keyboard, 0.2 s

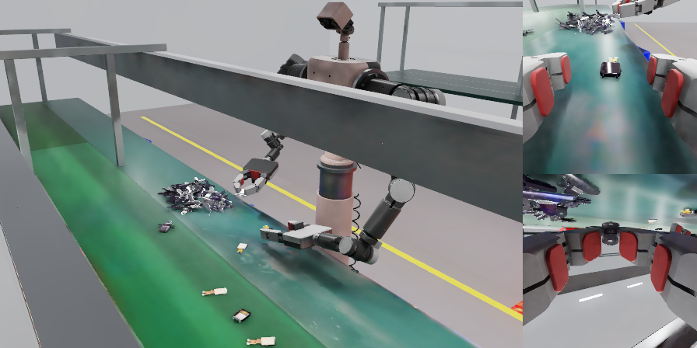R -90 777 1897, -43 21 -88, 90 -2 -44, 16. L 61 815 1605, -50 28 82, 86 3 51, 106. Base. Camera 855, 0 34 94, 100 0 0

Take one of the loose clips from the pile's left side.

R> d7 r1 s11 q4 x1 L> x1
